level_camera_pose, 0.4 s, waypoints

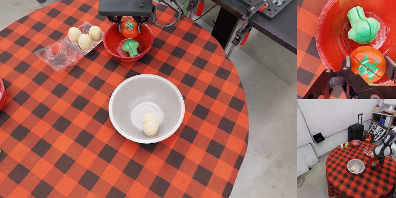R -55 542 530, 1 100 1, -100 1 6, 55. Camera 599, 1 89 45, 100 -1 0
R486636383501600501400501506055

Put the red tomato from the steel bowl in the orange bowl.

R486641382500600500400500505015
